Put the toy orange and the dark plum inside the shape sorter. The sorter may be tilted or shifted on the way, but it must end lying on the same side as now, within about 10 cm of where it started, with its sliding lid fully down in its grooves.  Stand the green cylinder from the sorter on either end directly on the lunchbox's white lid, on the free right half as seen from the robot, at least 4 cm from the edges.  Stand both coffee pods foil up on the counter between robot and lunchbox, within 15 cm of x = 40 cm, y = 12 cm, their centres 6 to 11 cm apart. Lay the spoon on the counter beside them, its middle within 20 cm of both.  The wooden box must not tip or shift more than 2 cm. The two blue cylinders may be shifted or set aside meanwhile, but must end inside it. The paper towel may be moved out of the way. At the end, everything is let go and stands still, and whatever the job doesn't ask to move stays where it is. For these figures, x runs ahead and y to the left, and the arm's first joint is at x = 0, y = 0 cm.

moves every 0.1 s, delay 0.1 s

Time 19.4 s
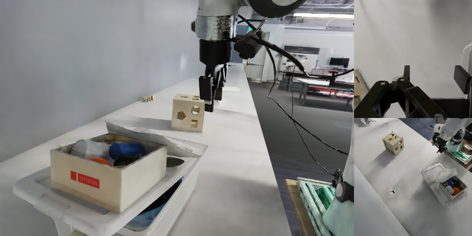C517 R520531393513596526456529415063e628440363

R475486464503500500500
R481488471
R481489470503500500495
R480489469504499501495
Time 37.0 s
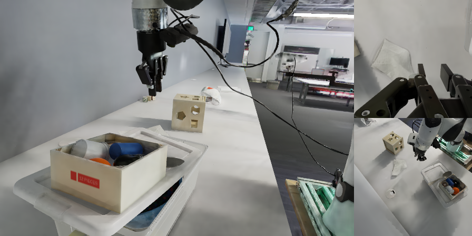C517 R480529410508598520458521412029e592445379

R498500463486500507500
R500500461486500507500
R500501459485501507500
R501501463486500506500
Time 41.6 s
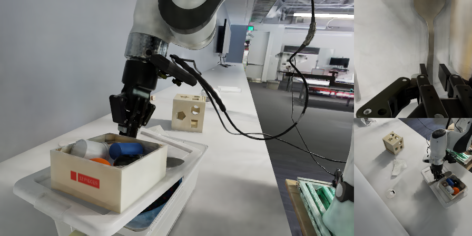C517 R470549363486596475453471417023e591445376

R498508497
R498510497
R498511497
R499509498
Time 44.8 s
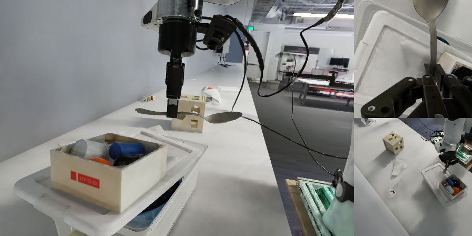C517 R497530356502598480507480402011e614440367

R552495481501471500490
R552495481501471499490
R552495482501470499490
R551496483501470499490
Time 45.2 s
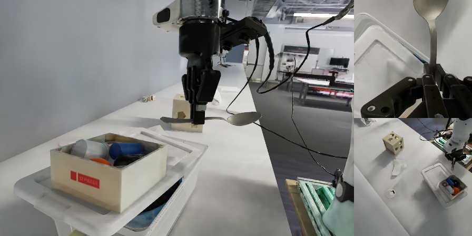C517 R509530350508598483533482407012e622440364

R550501484502470500490
R549506484502470500490
R546515485502472500490
R544522485502473500490
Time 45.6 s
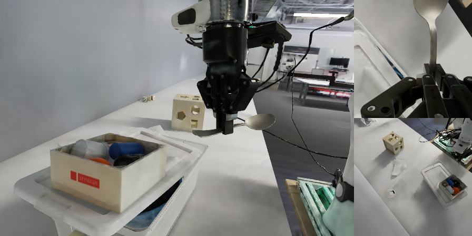C517 R521533343512599488557483419012e629440362

R535520489501478500490
R526526490500481501490
R520531491500482502490
R518537490500482502490
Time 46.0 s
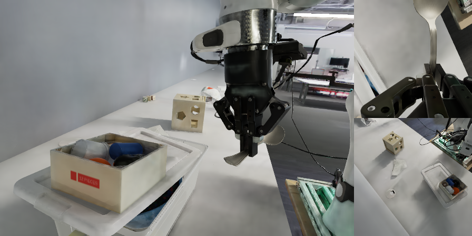C517 R530542339516598493571483431012e633441362

R513527492499486502490
R510529492499488501490
R507532491498488501490
R507539490498487501490
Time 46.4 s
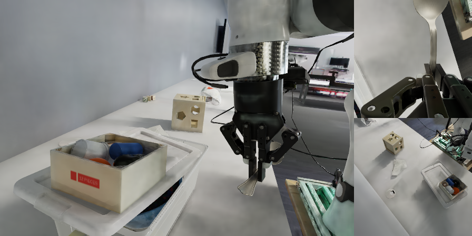C517 R534552337515599495578485439012e633441362

R505532491498490500490
R506534490498490500490
R505534489498489500490
R505535489498489501490
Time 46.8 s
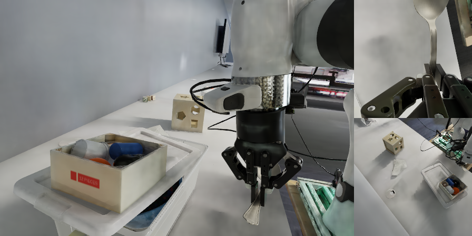C517 R536563335516599496583485446012e628440363

R505531490498490500490
R503527493498492500490
R501522495499493500490
R500518496499494501490
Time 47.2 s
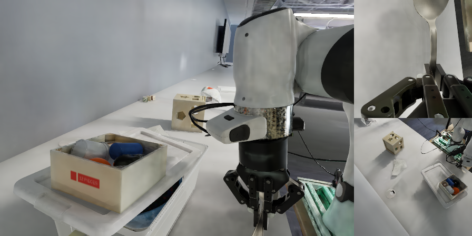C517 R538573333516599497586484451011e622440363

R500515496499495501490
R500510496498495500490
R499508497498496500490
R498507498499497501490
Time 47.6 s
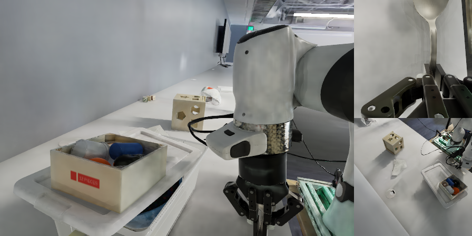C517 R539577332517599497587484453011e618440363

R498508499499497501490
R499508499499497501490
R499507499
R499504499
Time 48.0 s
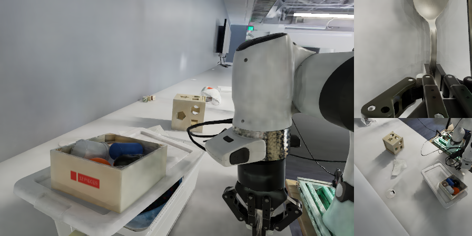C517 R538580332516599497587484454011e616440363

R498501499
R498500499
R498499499
R498498499
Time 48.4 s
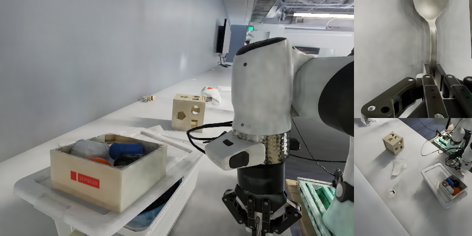C517 R538581332516599497587484454011e615440363

R498498499
R499498500
R499498500
R499498500
hold
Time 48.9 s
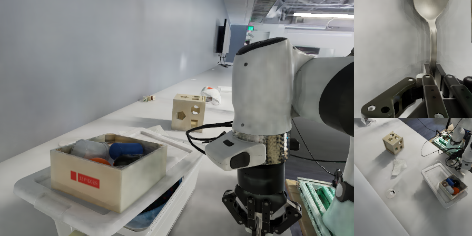C517 R538581332516599497588485456011e615440363

hold
hold
hold
R499498500500501500516
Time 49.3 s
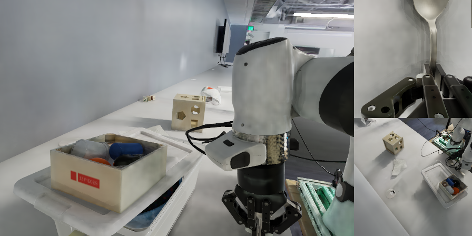C517 R538581332516599497588485456011e615440363

R499498500500501500516
R500499500500500499515
R501500500500500499506
R501484500
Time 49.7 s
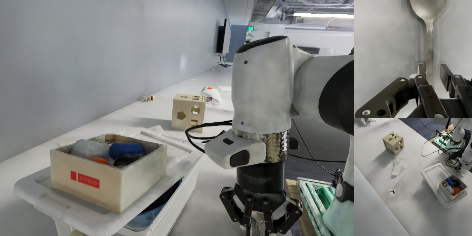C517 R538580332515599497588485456027e616440363

R502467501
R502452514497506497500
R502443528494511495500
R503453541491515493507
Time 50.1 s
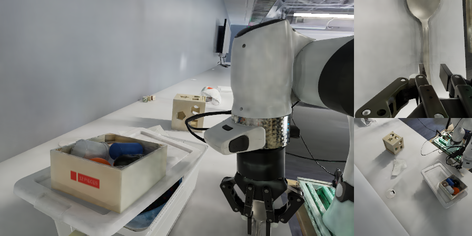C517 R537570334517598494586482452027e622440363

R503467547490517492507
R504482538491514493505
R505490537490514492500
R505492537489515491500
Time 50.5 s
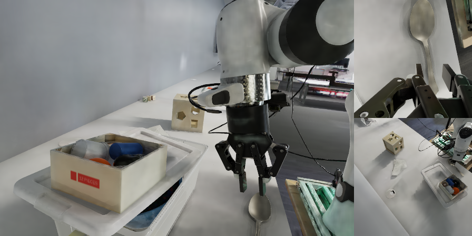C517 R537562347520596483576473441034e629440364

R505493532491514492500
R504492535490515493508
R503491536489516493508
R503492531489513493506
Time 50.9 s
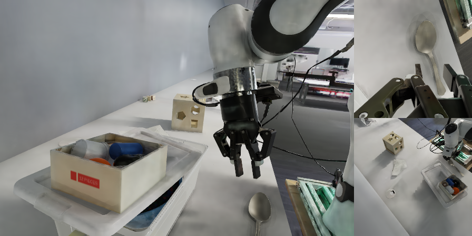C517 R538560359522593471564464432042e628440366

R503492535489514493500
R502493537488515493500
R501495532489514493500
R501495535488515494508
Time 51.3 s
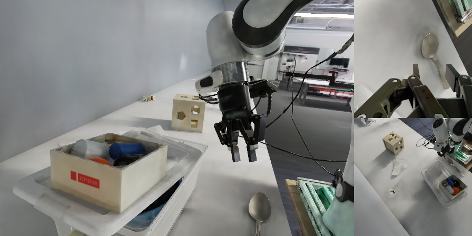C517 R539557370520589459552455427042e627440368

R501495538487516493508
R502496533488514494505
R502496537488514494500
R501496539487516495500
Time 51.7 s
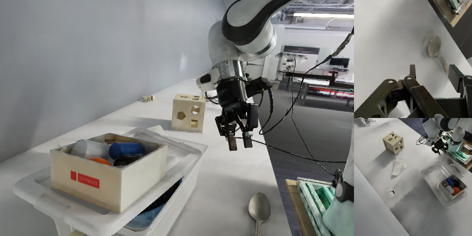C517 R539554381515584447538446425050e624439371

R501497534488513495500
R501498537487515495508
R502498540487516495508
R501499534488514495505
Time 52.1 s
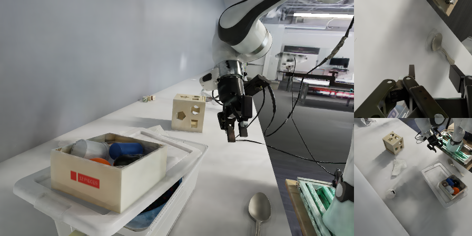C517 R540552392507577437525437426059e620440376

R502499538488515496504
R502499541487516497500
R502500534489513497500
R503500538488515497500
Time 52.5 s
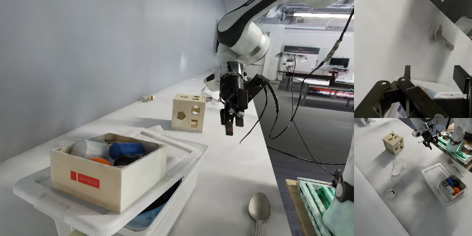C517 R540551403496570429514430430063e616440380

R503500541487516497500
R503501535488513497500
R503502539488515498508
R503502542487517498508
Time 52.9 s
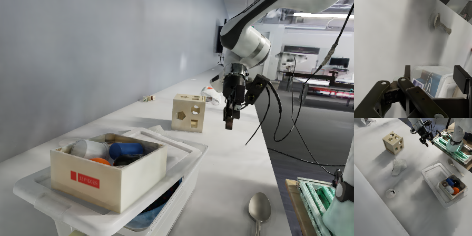C517 R541549414484563424504423436065e612441386

R503503533489513498505
R505503537488515499500
R504504541487517499500
R504504532489513499500
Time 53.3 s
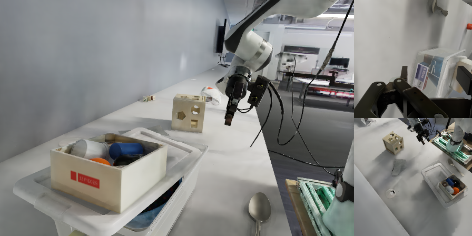C517 R541548424469554422495417444071e609443391

R505505537489515499508
R505505540488517500508
R505505545486520501510
R507506548486522502500
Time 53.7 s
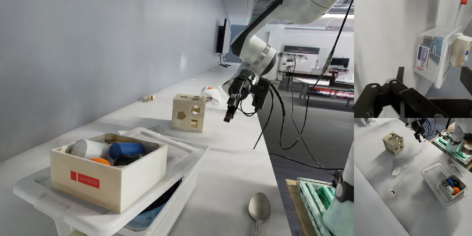C517 R542547435453545424490412454080e607445398

R507507549485523502507
R507508547485523502500
R506509545486523502505
R505509543486523502500
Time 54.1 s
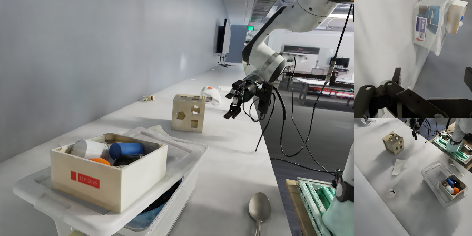C517 R543546450432533434487407466087e606448405

R504509540486523502500
R505510538486523503500
R505511536487524503500
R506512533487524504500
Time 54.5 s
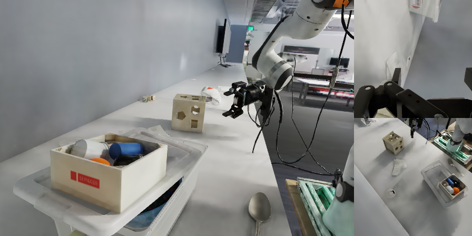C517 R543546463416522451487403478088e606450409

R505513530487525504500
R505514528488525504500
R505516526488525504500
R504518525489525503500
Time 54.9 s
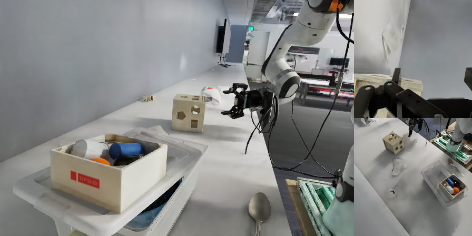C517 R543546474404510473493401488088e606451412

R504521524490525503500
R503522521491522502500
R503522515493518501500
R502522511494514500500
